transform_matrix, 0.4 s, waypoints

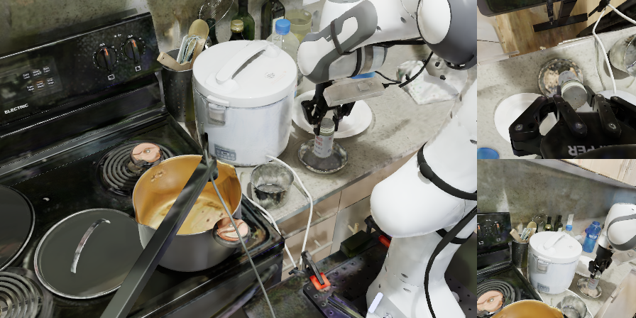R 409 -108 94, -1 1 -100, 22 98 0, 46. Camera -339 619 928, 62 -39 -68, -53 -84 -1
matrix: -0.975 0.221 -0.013 0.409 0.221 0.975 0.007 -0.108 0.014 0.004 -1.000 0.094; gripper: 0.046

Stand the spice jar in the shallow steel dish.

matrix: -0.981 0.192 -0.014 0.423 0.192 0.981 0.006 -0.123 0.015 0.003 -1.000 0.067; gripper: 0.006
